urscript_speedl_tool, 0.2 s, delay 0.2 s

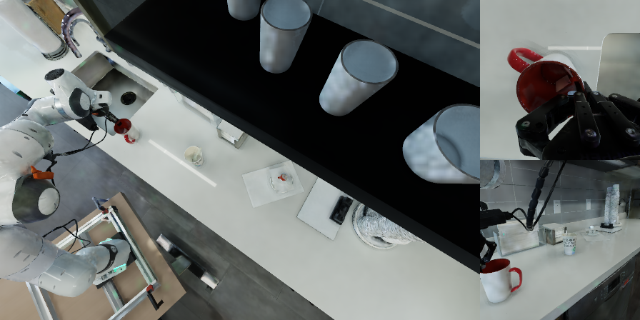R -640 883 478, 6 100 -3, -83 7 55, 6. Camera 982, 0 95 30, 100 0 0

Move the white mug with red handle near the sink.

speedl(in_tool([0.002, 0.000, -0.001, 0.00, 0.00, 0.00]), a=5)
rq_move(245)
